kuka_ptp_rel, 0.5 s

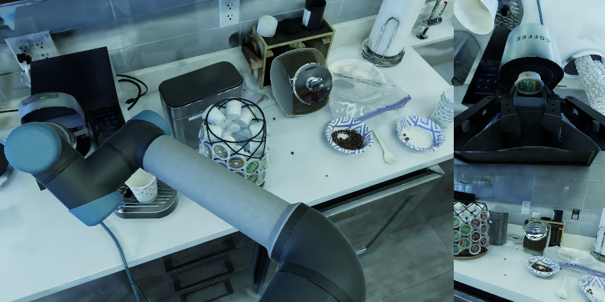R joints -130 -57 61 -133 -110 -159, 504 682 326, 64 24 -74, -36 93 -2, 44. Camera -23 344 982, 58 -4 -81, -6 -100 0

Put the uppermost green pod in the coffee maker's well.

PTP_REL {A1 -0.46, A2 0.66, A3 -1.73, A4 3.10, A5 1.34, A6 0.31}
GRIP(4.5)
